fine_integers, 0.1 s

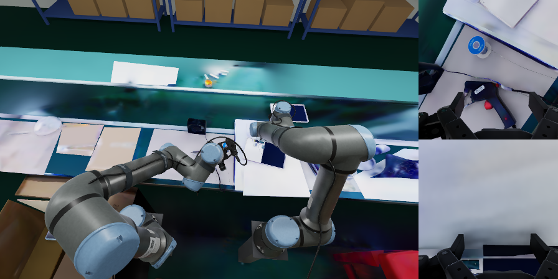R 569 -350 17, 0 0 -100, -21 -98 0, 88. L 338 -36 180, 47 -11 -88, -79 -51 -36, 87. Camera -186 -10 1079, 57 2 -82, 7 -100 2
56946,-34987,1674,-31224,3315,-51,8760,33806,-3638,18021,-25062,14777,-7156,8678

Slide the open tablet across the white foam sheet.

55266,-34697,1669,-31193,3728,4,8760,33811,-3658,18025,-25060,14777,-7168,8739
